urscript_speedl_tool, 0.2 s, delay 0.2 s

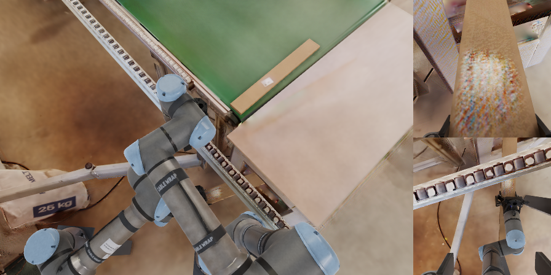R -92 837 372, 0 100 -1, 40 0 -92, 87. L 7 1467 275, 58 78 24, 35 2 -93, 82. Camera 1606, 0 91 41, 100 0 0

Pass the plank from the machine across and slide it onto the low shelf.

speedl(in_tool([0.000, 0.000, 0.000, 0.00, 0.00, 0.00]), a=5) # right
rq_move(0) # right
speedl(in_tool([0.085, 0.024, 0.258, 0.18, 0.07, -0.20]), a=5) # left
rq_move(130) # left
